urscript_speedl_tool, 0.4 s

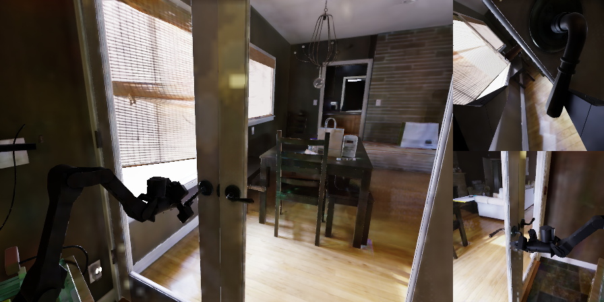R -173 393 870, 45 17 87, 62 64 -45, 68. Camera 546, 0 22 98, 100 0 0

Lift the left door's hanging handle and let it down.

speedl(in_tool([0.069, 0.140, -0.001, 0.00, 0.00, 0.00]), a=5)
rq_move(55)
